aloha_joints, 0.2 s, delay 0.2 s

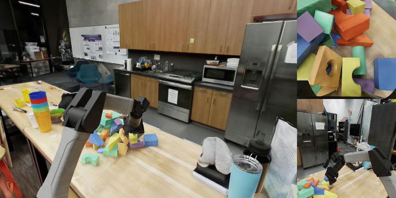R joints -3 124 101 -38 -26 -36, 502 27 76, 46 42 -78, 65 -76 -3, 50. Camera -136 -382 556, 85 42 -33, 45 -89 1
[-0.050, 2.162, 1.759, -0.661, -0.456, -0.625, 0.68]

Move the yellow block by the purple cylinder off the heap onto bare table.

[-0.033, 2.191, 1.741, -0.585, -0.421, -0.603, 0.69]
